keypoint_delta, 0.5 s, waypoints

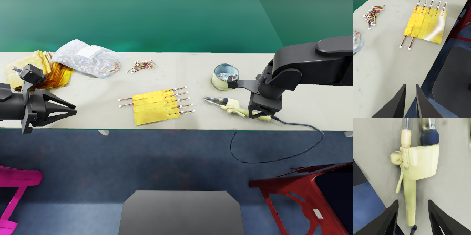R 233 398 260, -1 100 2, 33 -1 94, 43. L -275 343 222, 61 70 37, 51 2 -86, 15. Base. Camera 426, 0 86 50, 100 0 0

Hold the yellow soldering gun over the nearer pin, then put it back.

R500505501502501510497500493 L500500500498500504502500496 B500500500
